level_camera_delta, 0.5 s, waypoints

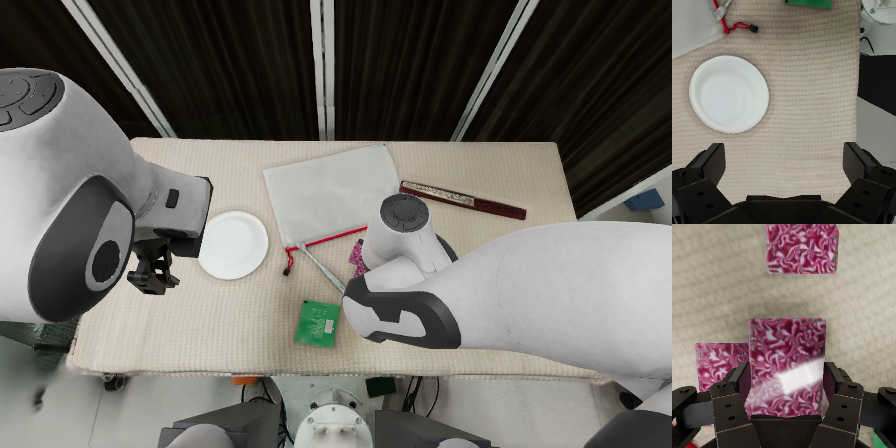R 111 793 212, -1 100 -2, -37 -2 -93, 54. L -218 523 176, -2 100 1, -6 1 -100, 85. Camera 835, 3 92 39, 100 -3 0

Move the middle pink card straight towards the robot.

R502519460500500500497
